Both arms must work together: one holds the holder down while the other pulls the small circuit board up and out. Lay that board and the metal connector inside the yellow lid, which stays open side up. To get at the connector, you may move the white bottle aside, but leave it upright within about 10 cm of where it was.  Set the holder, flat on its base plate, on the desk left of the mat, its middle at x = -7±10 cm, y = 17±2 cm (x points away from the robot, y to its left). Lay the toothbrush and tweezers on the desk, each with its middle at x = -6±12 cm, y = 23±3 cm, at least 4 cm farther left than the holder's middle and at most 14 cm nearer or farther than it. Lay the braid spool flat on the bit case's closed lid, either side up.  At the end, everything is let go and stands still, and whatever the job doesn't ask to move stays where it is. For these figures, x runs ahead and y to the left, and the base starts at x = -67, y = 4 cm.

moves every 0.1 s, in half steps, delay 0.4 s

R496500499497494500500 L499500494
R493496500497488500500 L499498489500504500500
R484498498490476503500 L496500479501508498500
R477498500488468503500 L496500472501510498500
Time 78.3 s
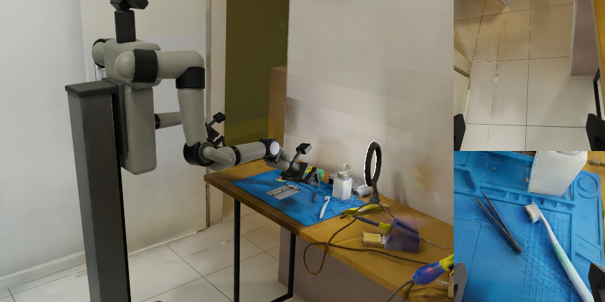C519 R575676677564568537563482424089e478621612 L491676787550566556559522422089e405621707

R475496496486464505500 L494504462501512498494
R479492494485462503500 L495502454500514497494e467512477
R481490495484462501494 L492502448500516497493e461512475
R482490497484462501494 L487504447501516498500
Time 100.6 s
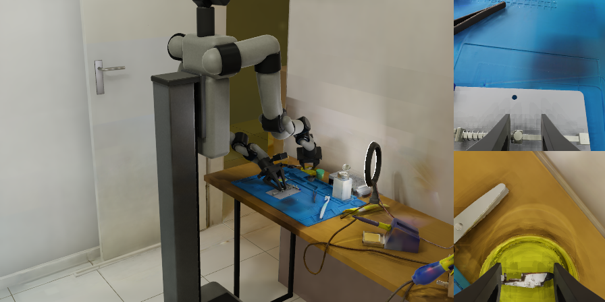C519 R589695759511589545599493490037e540614673 L555695702550561439424497435022e449623734

L501502506502498501495
L499502504500500500495
hold
hold
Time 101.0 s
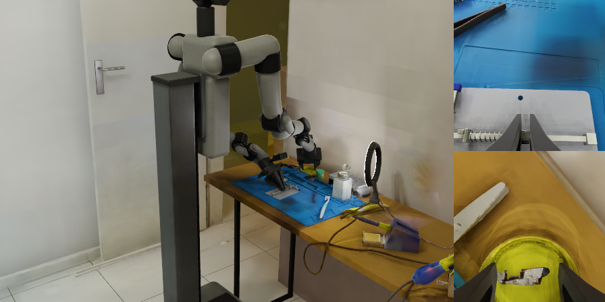C519 R589696759511589545599493490045e540614673 L555694702551561439424498435006e450623734

hold
hold
hold
R500482500 L500484500
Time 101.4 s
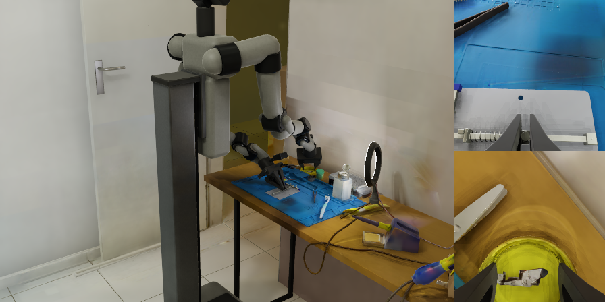C519 R589695759511589545599493490044e540614673 L555694703551561439424499435006e450623735

R499464502 L499468502
R495448496 L483462522
R485448491 L471464541
R487466487 L468482538
R476490462 L468490541
R466504436498498506500 L467488540497506498495
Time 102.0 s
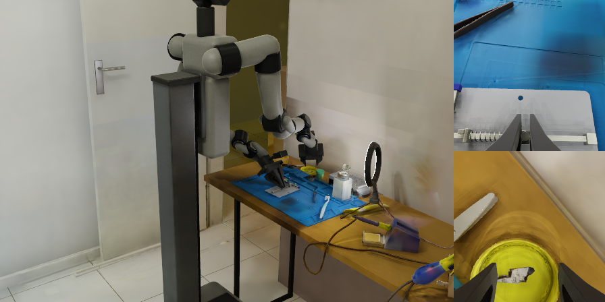C519 R592690760514588546599491489044e541614671 L555692705551561440425499434006e448622736

R464510422496500505500 L462488549500506497495
R465516418495500506500 L460494555
R460514424498498506500 L463490548
R461514422498498506500 L463490548
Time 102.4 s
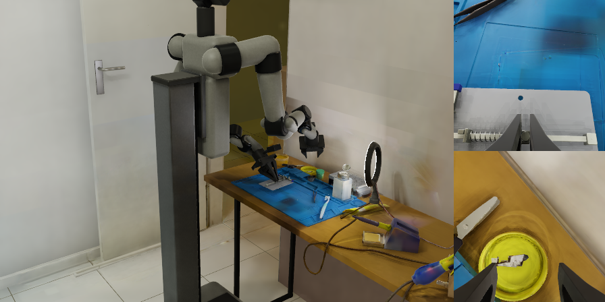C519 R591681757514587547599490489044e541616664 L549689714551562440424499435006e442619741

R470516447497500508500 L475492526
R476516446498500506500 L473494525496504499495
R480508437501502506500 L469492534494506498495
R478508420 L460496555
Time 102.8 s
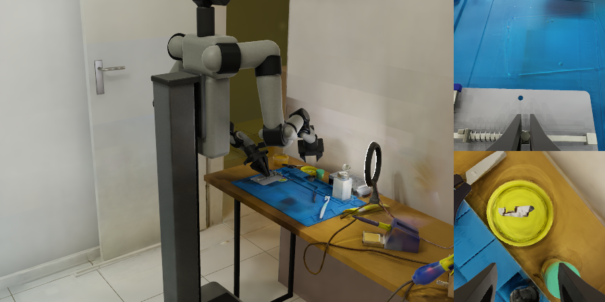C519 R587681742515587547599489489044e539620650 L541689726550562440424500435006e437615746

R476516446498502506500 L472498536
R476516449500504507500 L476494527
R483508444504508505500 L472490534
R491508423503510502500 L459496554500502500495
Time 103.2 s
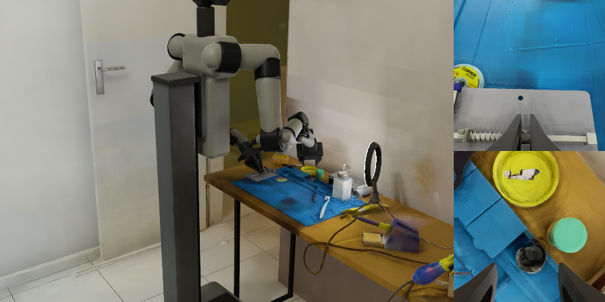C519 R585681731515587546599490488044e536621639 L535689735550561439423499437006e434612750

R482516448499504504500 L473498535
R481516453501506506493e479496461 L479498524
R493508447505510504493 L477496530495504496495
R500510424503514502500 L467500546
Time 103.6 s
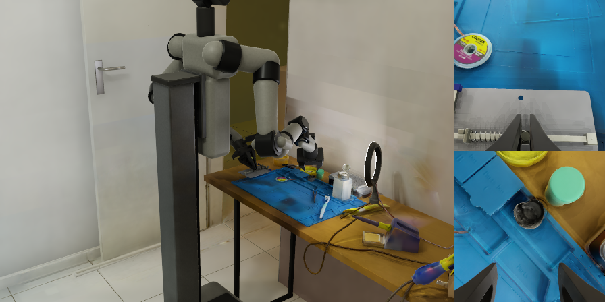C519 R585682719516587546598491483044e531621630 L529689744549561439422499437006e432609752

R488516450501508506500 L482498534
R481514455504506505500 L497502510
R493508447506510502500 L501512498
R499512426503516502500 L499522502
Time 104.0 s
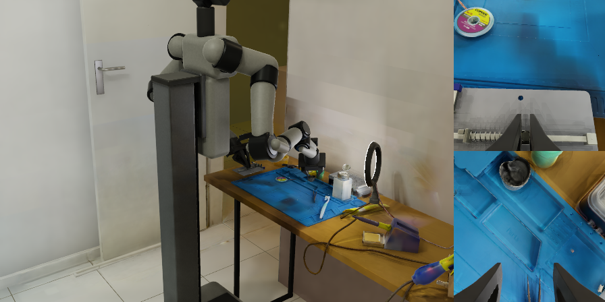C519 R585683708519586546597491476037e526620622 L523690751549561438422499438006e431607754

R484516455502508507500 L503510500
R486510459504508505493 L510502497
R499500449506510502493 L511504496
R502504428505514504500 L508510496
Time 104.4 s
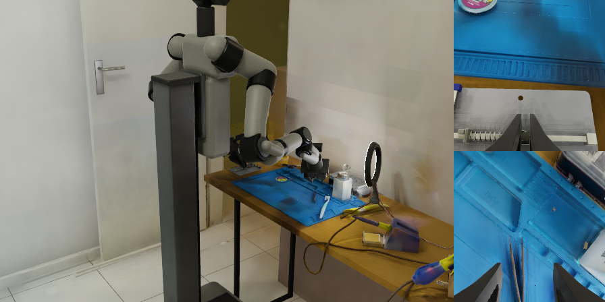C519 R587685696523586546595491469037e519620615 L520693756549561438422498437006e432607755

R484512462504508508500 L505506494
R488506466505508506500e482490481 L502504494500502500519
R500496454506510505500e479488479 L499502494499502502519
R512494426503514502500 L499500494499502502515
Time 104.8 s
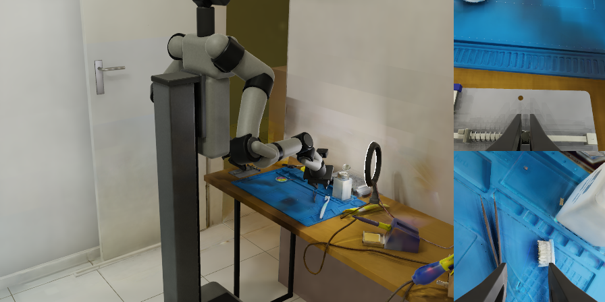C519 R589686684528585545591491461030e512619611 L520695756549561438422499437006e434609754

R495502461505508504500 L500500493
R492500468506508505500 L502500491
R501492456508510506500 L503498492
R511486433505514504500 L501500496
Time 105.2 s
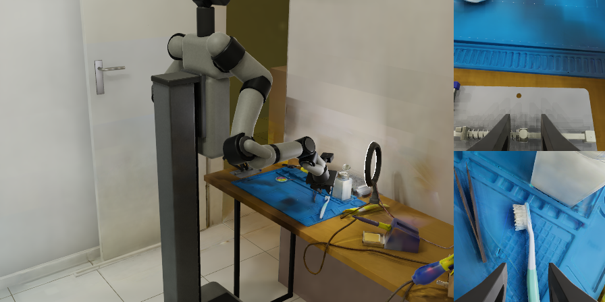C519 R591685673531584544588493453030e507618608 L520696756549561438422499438022e435610753

R500494467505508504500
R495494471506508505500
R502482458508512506500
R513472437508516503500
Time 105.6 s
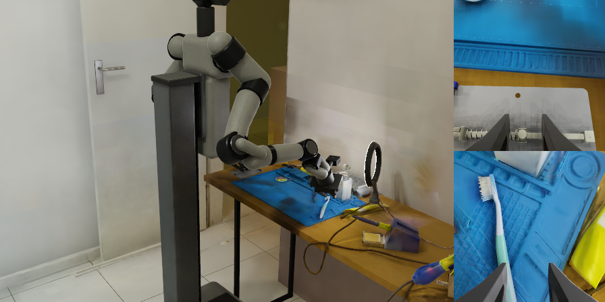C519 R594683662534583543584493446030e502616606 L520696756549561438422499438023e435610753

R500488470506508505500
R496486472505508506500
R502474464506510505500
R510464445505516504500
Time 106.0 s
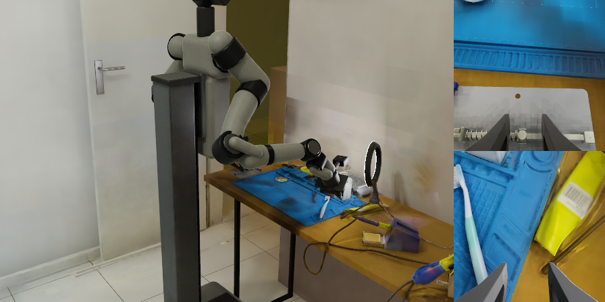C519 R597679653538582542579494439030e499616606 L520696756549561438422499438023e435610753

R500480474506508505500
R496484482506506505500
R499482479506506505500e491510515
R502480471505508504500e493510519
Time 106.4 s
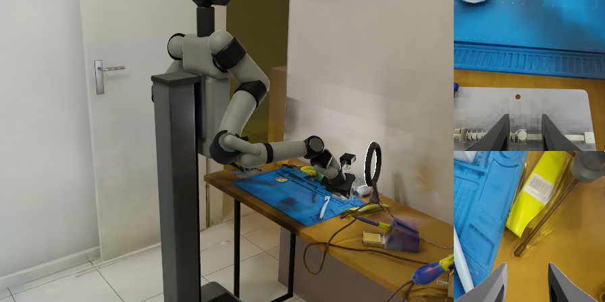C519 R600674643542581541574495433030e497616606 L521696756549561438422499438023e435610753

R502484484505508504500
R504484488503506502500
R502488494
R497492498503502502500
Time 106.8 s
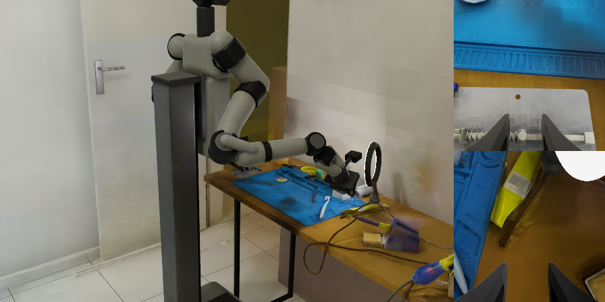C519 R602669637543581541570498429030e495616607 L521696756549561438422499438023e435610753

R497492498505502504500
R497492498505502504500e498510516
R500492497505502504500e499512517
R499492494
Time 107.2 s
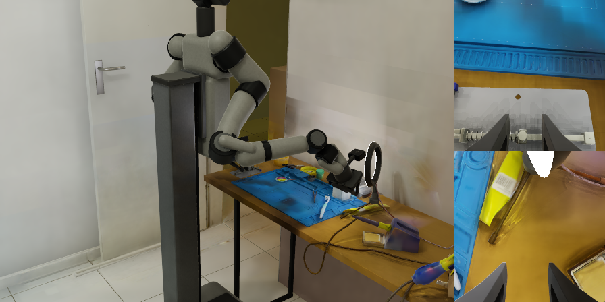C519 R603667633545581539568498426030e495617609 L521696756549561438422499438023e435610753

R498494496
R497500500
R494502505
R494502505
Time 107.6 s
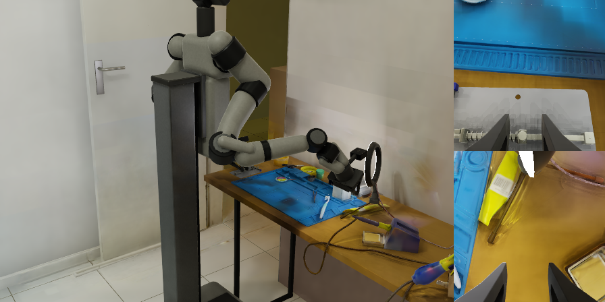C519 R604665632545580540566500425030e495618611 L521696756549561438422499438023e435610753

R494504505
R495504504
R495502504
R498502503
hold
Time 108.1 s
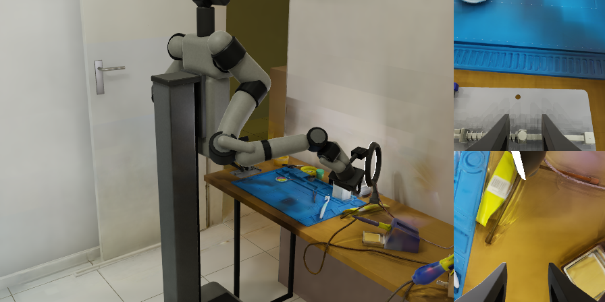C519 R604664631545580539566499425030e495618611 L521696756549561438422499438023e435610753

hold
hold
L500484500
L500466500
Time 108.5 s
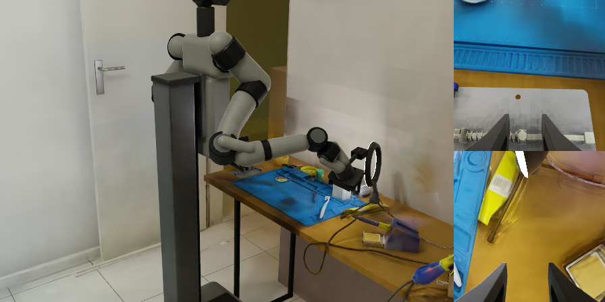C519 R604664631544580540566501425030e495618611 L521696756549561438422499438023e435609753

L507454498502494501500
L511452496502486504500
L527474478502476507512
L540500468504468508512
L549512457502464507514
L550510458502464507508
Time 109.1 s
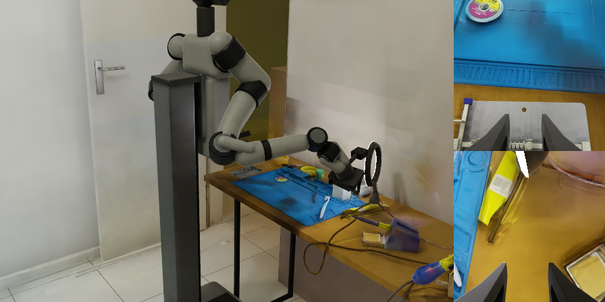C519 R604664631544580540566501425030e495618611 L523688755550562439422500437023e431607755

L555506464505464506513
L557506466505464506509
L555506464504466505513
L547504468504470505509
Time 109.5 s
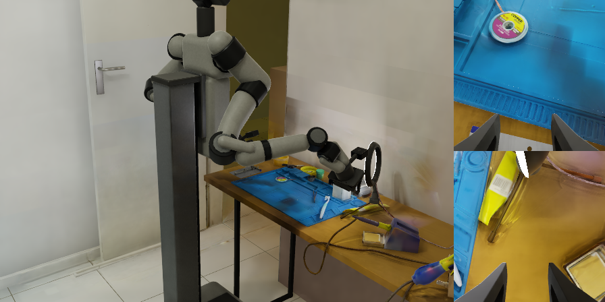C519 R604664631544580540566501425030e495618611 L531687749558566452438498422039e429607753

L537502478502476504505
L529500485503480502508
L524504488503482502507
L521502486502486501500
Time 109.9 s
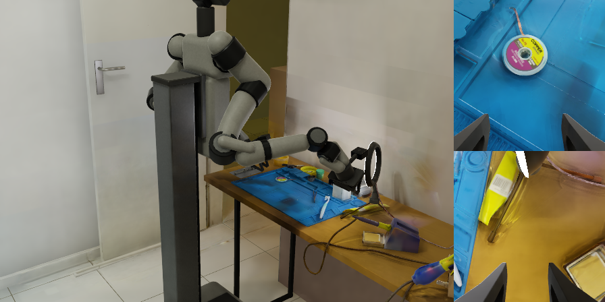C519 R604664631544580540566501425030e495618611 L541689742563571469458498409055e432614745

L516504489500488503500
L511506496502490504500
L508506496502492501500
L505506496500492503500
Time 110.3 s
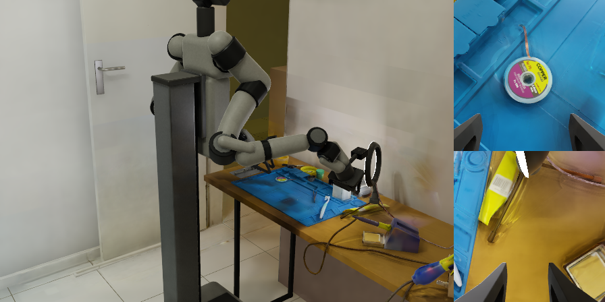C519 R604664631544580540566501425030e495618611 L547689738565572478470498405063e436619739

L505508496502492504500
L511508493502492504500
L505508496500494503500
L500506503
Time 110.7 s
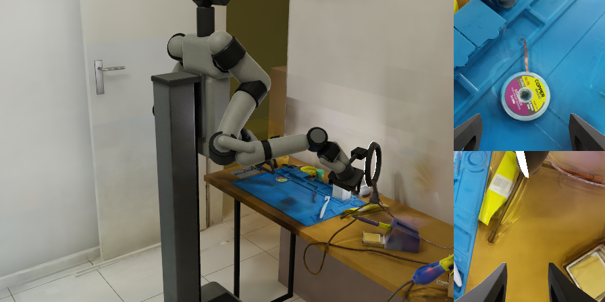C519 R604664631544580540566501425030e495618611 L550688736566573482475499403063e438621736

L495506506
L495506506
L495506506
L495506506
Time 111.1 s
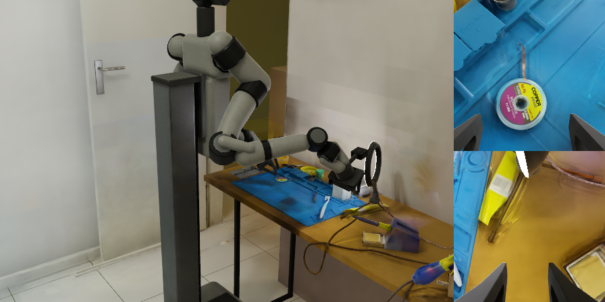C519 R604664631544580540566501425030e495618611 L552689735566574484478498402063e440622734

L498506503
L497504500
hold
hold
hold
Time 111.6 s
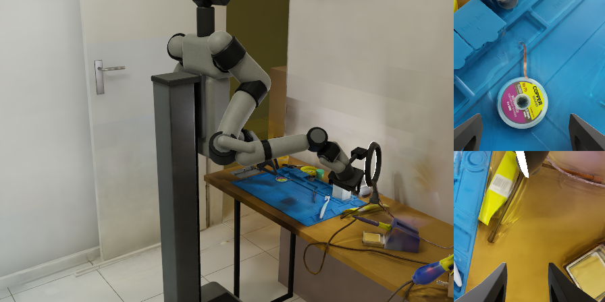C519 R604664631544580540566501425030e495618611 L552689735566574485479499402063e440622734

L511506499
L521516499
L527518501
L530510498
L525506497
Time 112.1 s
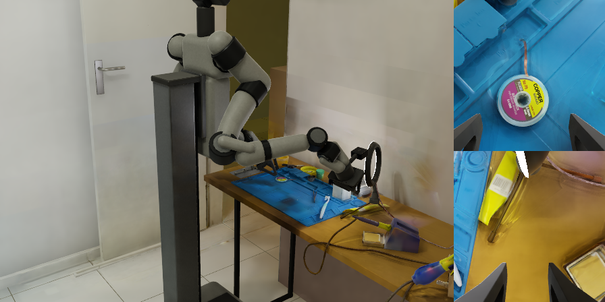C519 R604664631544580540566501425030e495618611 L551690735565574485479498402063e441622734

L518508496
L515506497
L514506495
L509508495
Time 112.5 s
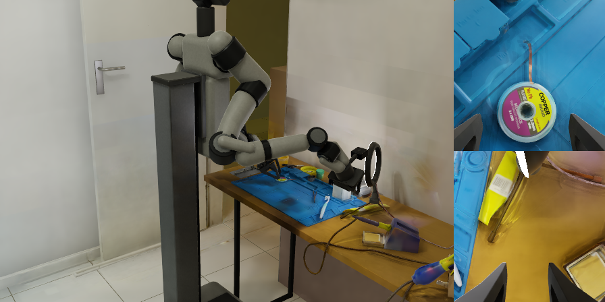C519 R604664631544580540566501425030e495618611 L555694735565575486480498402063e445624733

L508510496
L505506496501502498477
L507498498500502497477
L502498497500502497488
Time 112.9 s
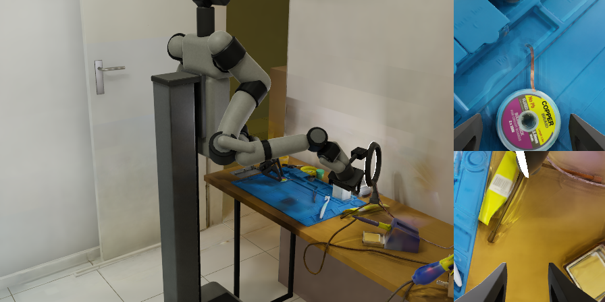C519 R604664631544580540566501425030e495618611 L556696735565575486480498402063e447624732

L502498497500502497494
L502498497500502500494
L502500497500502500494
L501500498500502500504
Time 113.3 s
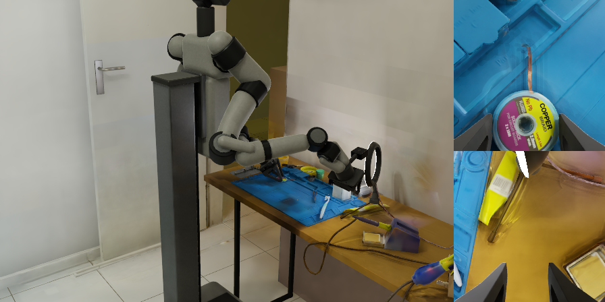C519 R604664631544580540566501425030e495618611 L557697735565575486480499402048e448624732

hold
hold
hold
L498482499
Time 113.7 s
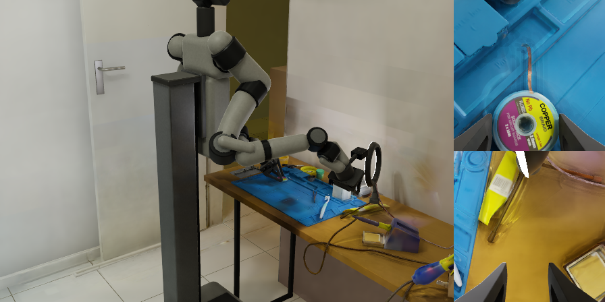C519 R604664631544580540566501425030e495618611 L557697735565574486480499402048e448624732

L494468498
L509450492
L522446484
L546454473
L567460479
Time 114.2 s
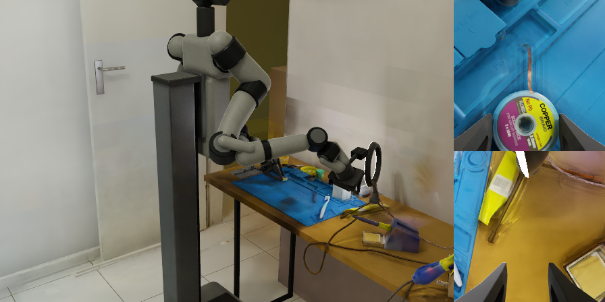C519 R604664631544580540566501425030e495618611 L558695735566574486479500402048e448624732

L570470481
L567478481
L569480483
L570476481
